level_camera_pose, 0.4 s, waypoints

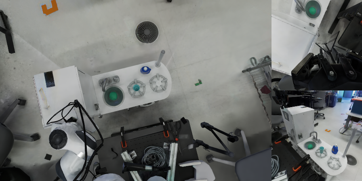R -287 1048 -120, -3 100 0, 63 2 -78, 33. Camera 1503, -1 100 7, 100 1 0
R428762220497600500563502422033

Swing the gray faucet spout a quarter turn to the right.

R446760221498600505530506405065
